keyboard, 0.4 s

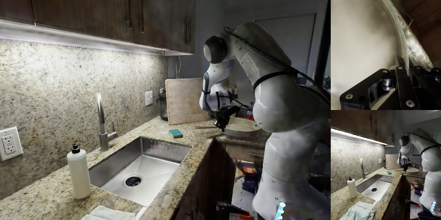R 394 430 1093, 26 96 13, -86 29 -41, 7. Camera 476, 0 25 97, 100 2 0

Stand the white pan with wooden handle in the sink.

> r11 x6
